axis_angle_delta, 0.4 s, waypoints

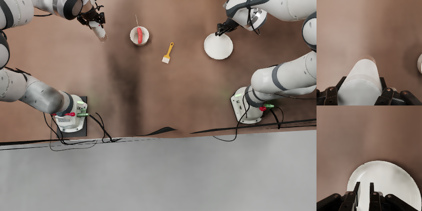R 389 -376 88, 2 33 -94, 13 -93 -33, 19. L 420 332 165, 1 -2 -100, 4 -100 2, 60. Camera -214 14 1116, 17 -1 -98, -5 -100 0

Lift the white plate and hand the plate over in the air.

right position: -1.6 -8.3 0.4; rotation: 0.71 0.51 0.48 3.9; gripper: 1.8
left position: 0.4 -6.3 0.3; rotation: 0.32 0.41 0.85 1.7; gripper: 2.0
